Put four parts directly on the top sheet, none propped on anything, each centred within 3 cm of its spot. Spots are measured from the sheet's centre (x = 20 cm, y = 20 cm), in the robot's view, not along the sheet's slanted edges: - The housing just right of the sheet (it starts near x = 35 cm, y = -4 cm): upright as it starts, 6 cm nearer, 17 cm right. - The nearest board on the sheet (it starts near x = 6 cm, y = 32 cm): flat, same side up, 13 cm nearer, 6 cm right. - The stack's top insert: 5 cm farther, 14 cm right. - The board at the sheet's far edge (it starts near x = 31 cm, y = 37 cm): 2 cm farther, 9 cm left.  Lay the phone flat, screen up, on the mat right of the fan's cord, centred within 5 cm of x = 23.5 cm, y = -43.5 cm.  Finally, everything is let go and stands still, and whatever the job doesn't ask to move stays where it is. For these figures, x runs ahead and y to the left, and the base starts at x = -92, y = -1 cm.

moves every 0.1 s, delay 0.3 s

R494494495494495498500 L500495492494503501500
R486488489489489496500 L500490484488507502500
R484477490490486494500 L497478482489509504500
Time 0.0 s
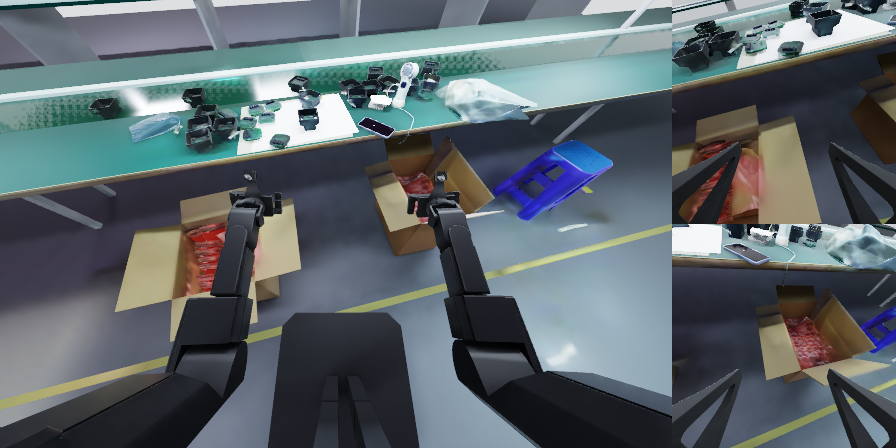C560 R577628352510553584599486497099e583606235 L439626351489552585599513505099e434606233

R483476490490486494500 L494478480489509505500
R481476491490486494500 L499481479489509504500
R481474493491486494500 L501483479488509504500
R482474493491486494500 L500483480488509504500
R482476493490486494500 L499481482489509504500
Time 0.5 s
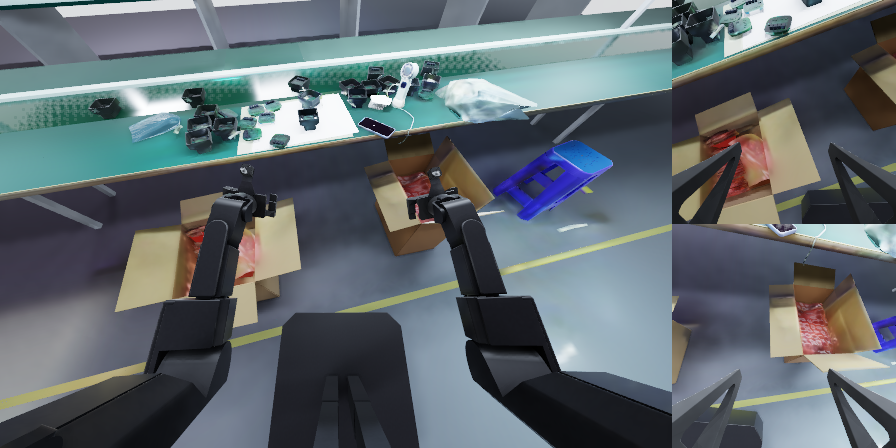C560 R571624345500573569596480521099e589603237 L438621343497571571598516488099e427603233

R482477492490486495500 L500479483489509504500
R483476493490486495500 L499476486489509504500
R484478492490486494500 L500475488490509504500
R483478492490486494500 L499477487490509504500e468479515
R483479491489486494500e560446546 L500479485489509503500e436451521
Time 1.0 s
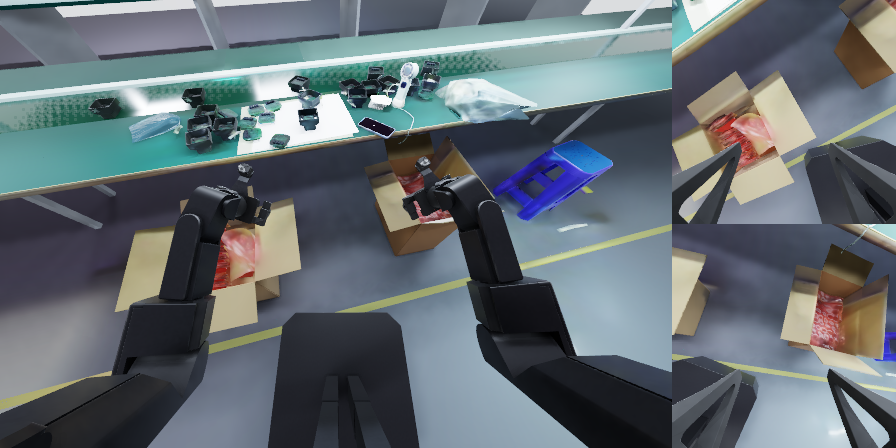C560 R563616338493587549586481547099e598597247 L439617331503587548594514469099e415597235

R486480491489486492500e575420558 L495479484489510506500
R497481489489484486500 L490478483489511510500
R488483488489483490500 L499480482488511506500e450425533
R481485486488484493500 L501482481488512506500e463429532
R486485487488485492500e505434545 L495482481488510507500
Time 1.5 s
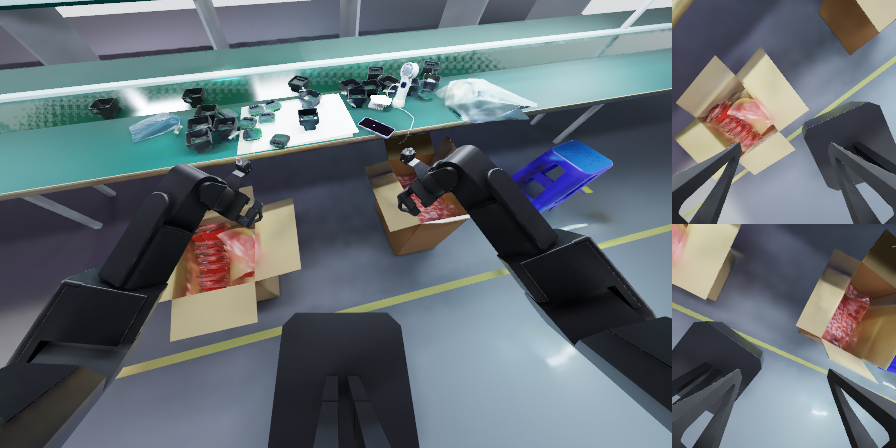C560 R556606333492596526572488568099e614576266 L437608322505596527588508454099e393577244

R491483490490486491500 L496483481487509505500
R490483490489486492500 L499484480487510505500e488443525
R494493492493492495500e493465522 L496489490493506505500e493461515
R499498502500497497500 L495494498499502503500
R501503500 L499501497
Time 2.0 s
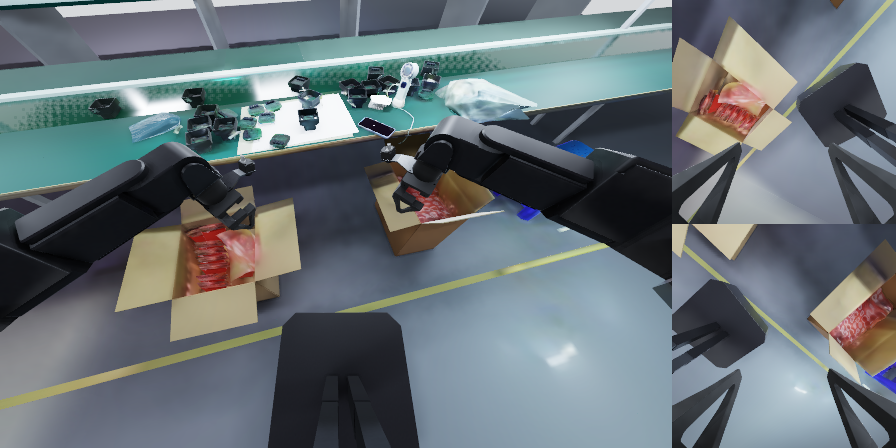C560 R547598325497600500552501585099e619547286 L439601312503600501578499438099e379550256

R501504499 L500501497
R501503499 L501501497
R500503499 L501502497
R500502500 L501501497
L501501498
hold
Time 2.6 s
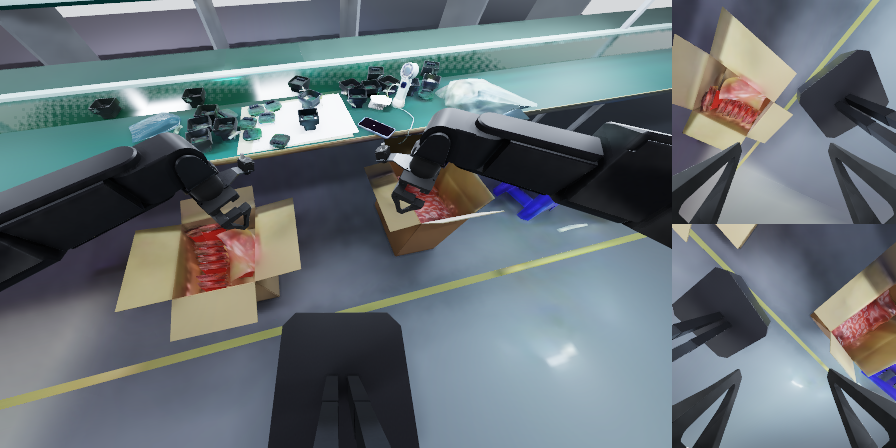C560 R546597325499600500550500587099e618540290 L438599312500600501577500436099e378542260

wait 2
B505500501
B510501501
B515501500
B519501500
B520501500
B521501500
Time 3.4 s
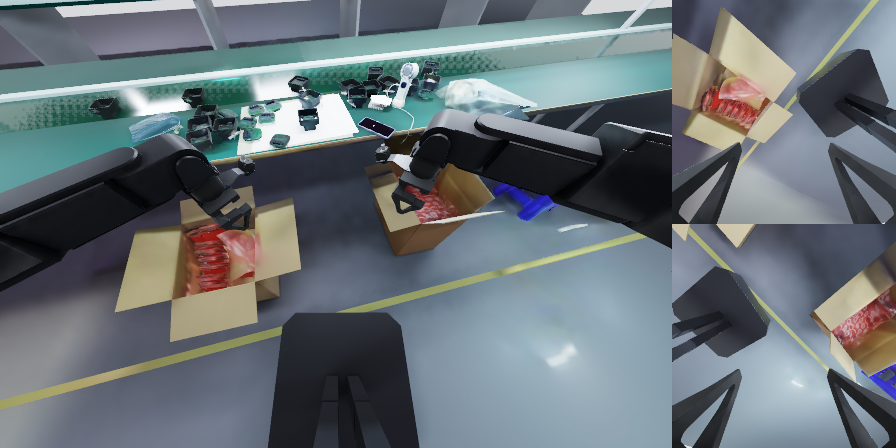C560 R546597326499600500550500587099e618540292 L438599313500600501577500436099e378542261

B521501500
B521502500
B521502500
B520502500
B520502500
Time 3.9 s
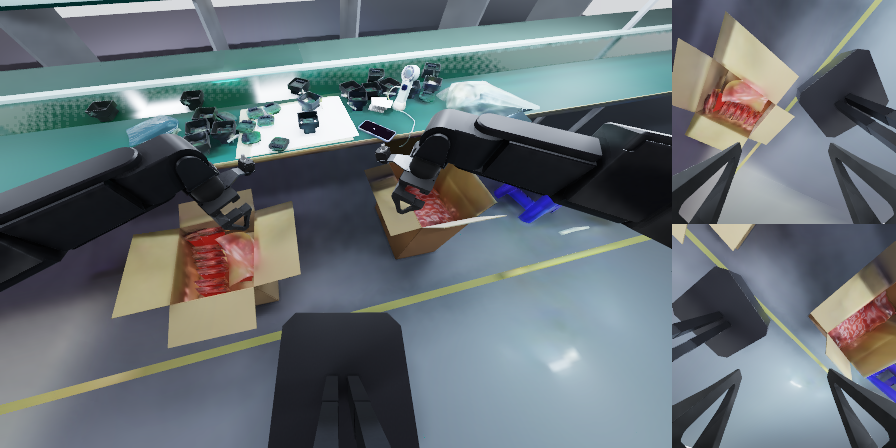C560 R545598329499600500549500587099e617541295 L437600315500600501577500437099e377543263

B520502500
B520502500
B520502500
B521501500
B521501500
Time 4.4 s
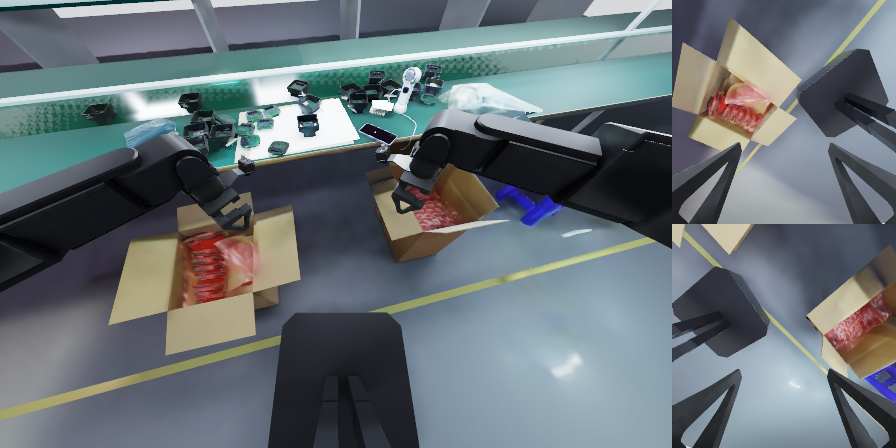C560 R547596323499600500551500586099e618539287 L438598310500600500576500435099e378541259

B521501500
B521501500
B520502500
B520502500
B520502500
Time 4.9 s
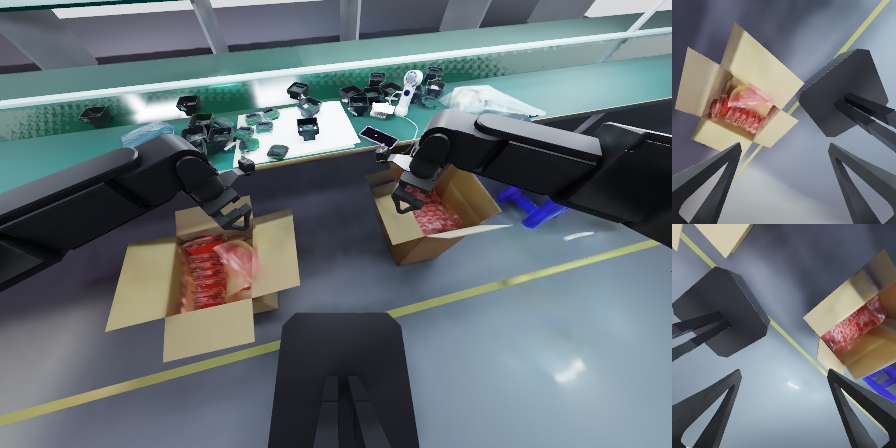C559 R546594327499600500550500587099e617537292 L437596314500600500577500436099e377539262

B520502500
B520502500
B521502500
B521502500
B521501500
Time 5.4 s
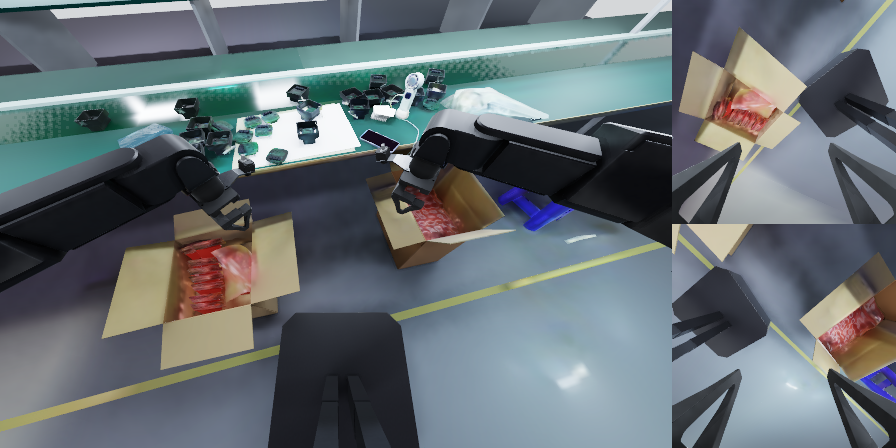C560 R545598325499600500550500587099e617541290 L437600312500600500577500436099e377543260

B521501500
B520501500
B520502500
B520502500
B520502500
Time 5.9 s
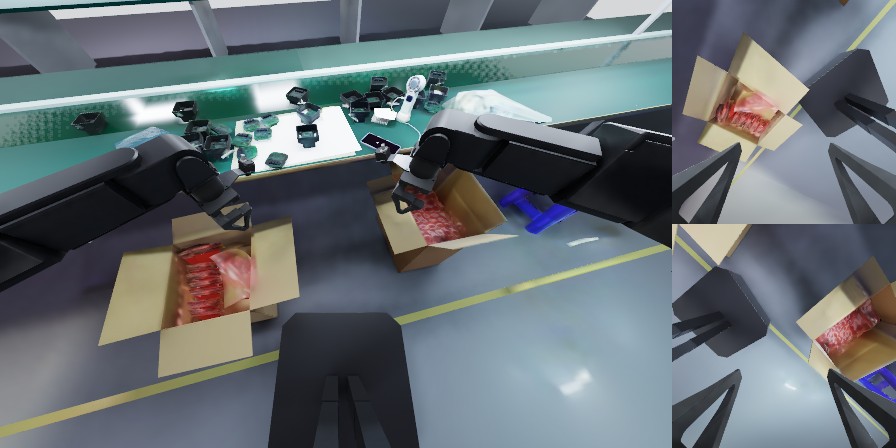C560 R547598326499600500551500586099e618541291 L438600314500600500576500435099e378543263

B521502500
B521502500
B521502500
B521501500
B520501500
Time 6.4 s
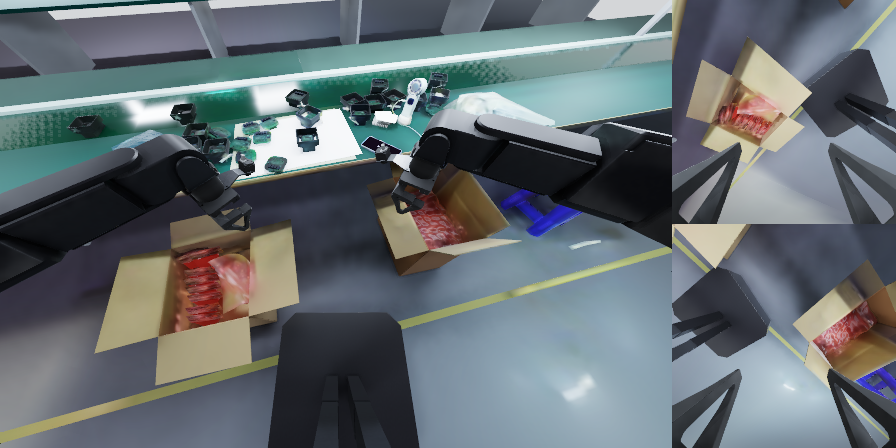C561 R546598326499600500550500587099e617541291 L437599313500600500577500436099e377543261

B520501500
B520502500
B520502500
B521502500
B521502500
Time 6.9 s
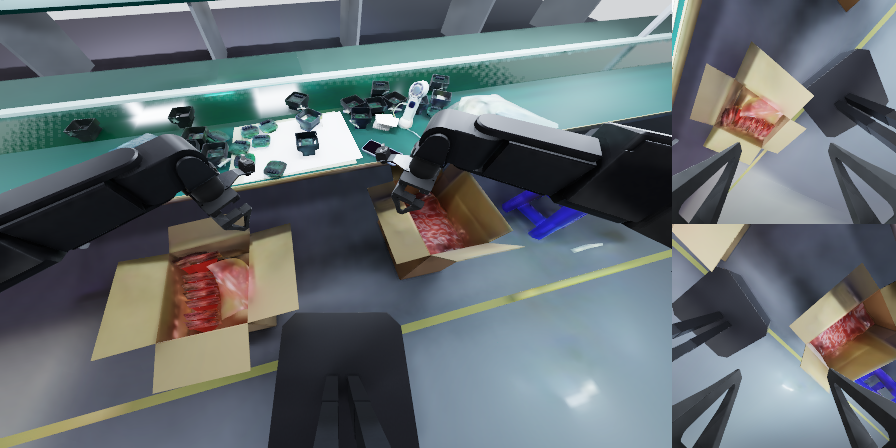C561 R545596328499600500550500586099e616539293 L436597315500600500577500436099e376541264

B521502500
B521502500
B521501500
B520501500
B520501500
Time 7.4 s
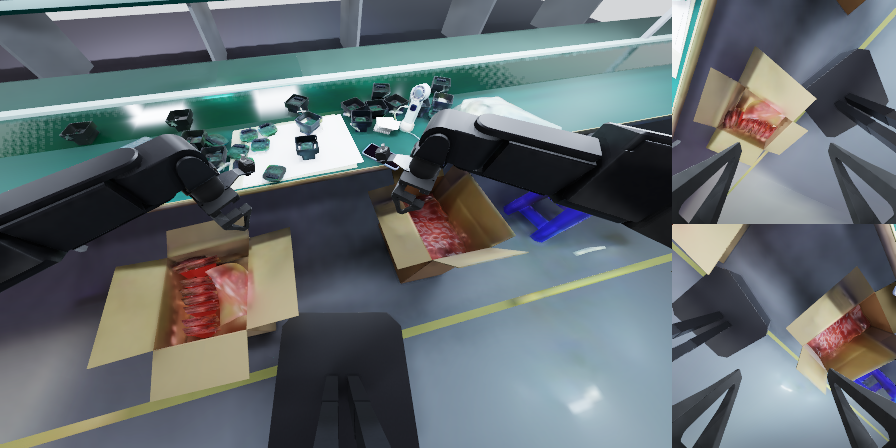C561 R546597325499600500550500587099e617540290 L437599311500600500577500436099e377542259

B520502500
B520502500
B521502500
B521502500
B521502500
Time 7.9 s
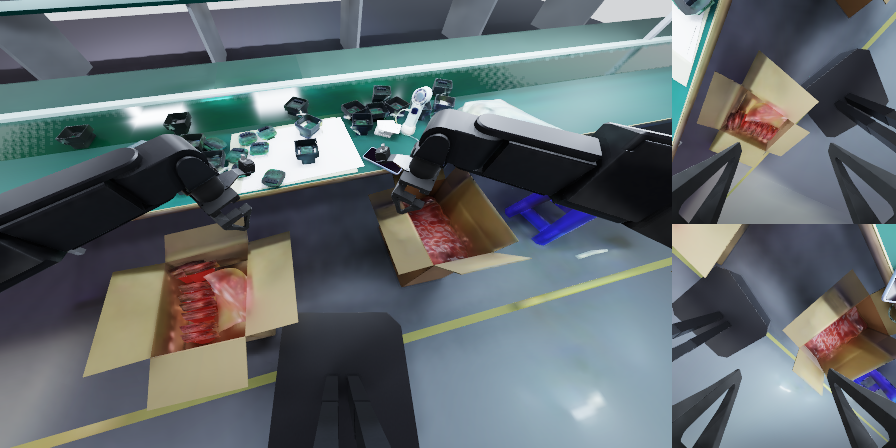C560 R545597327499600500551500586099e616540291 L436599315500600500576500435099e375542264

B521501500
B520501500
B520501500
B520502500
B520502500
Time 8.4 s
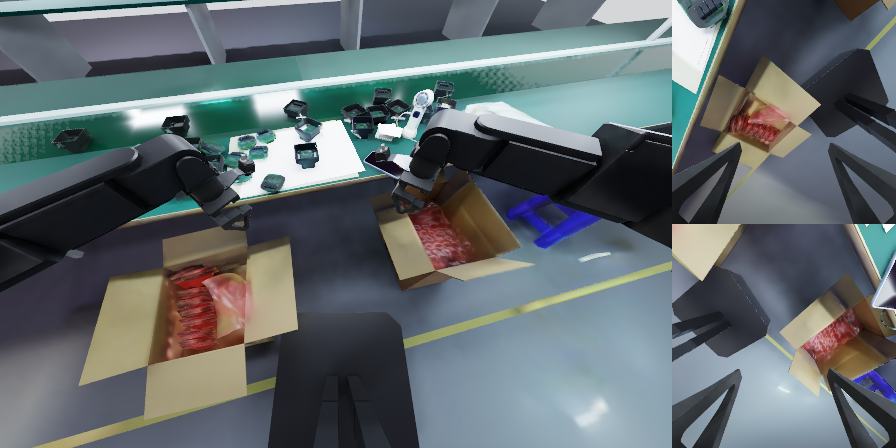C560 R545598325499600500550500587099e616541291 L436600312500600500577500436099e376543260

B521502500
B521502500
B521502500
B521501500
B520501500
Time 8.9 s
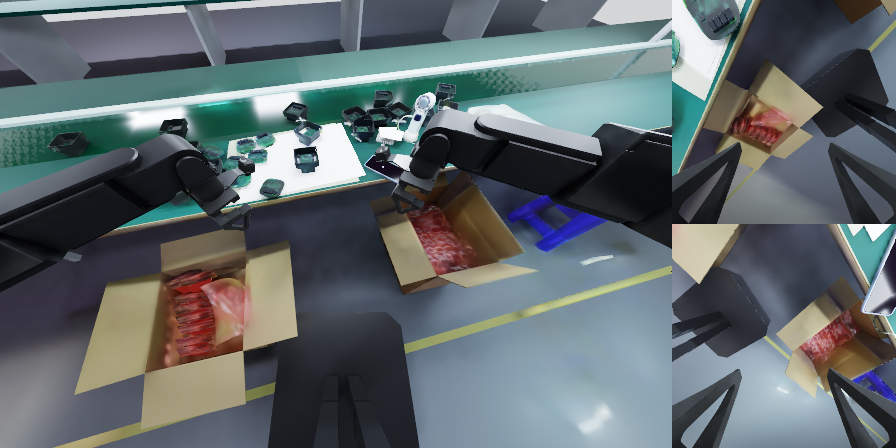C559 R545597327499600500550500587099e616539293 L436598314500600500577500436099e376542262

B520501500
B520502500
B520502500
B520502500
B521502500
